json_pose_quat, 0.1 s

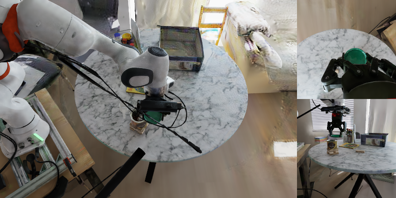R 450 -365 147, -14 -13 -98, -77 64 3, 82. Camera 131 -729 942, 38 47 -80, 78 -63 0
{"arm": {"position": [0.450, -0.365, 0.147], "rotation": [0.093, 0.422, -0.902, 0.028], "gripper": 0.082}}

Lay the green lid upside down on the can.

{"arm": {"position": [0.435, -0.330, 0.155], "rotation": [0.071, 0.425, -0.902, 0.029], "gripper": 0.072}}
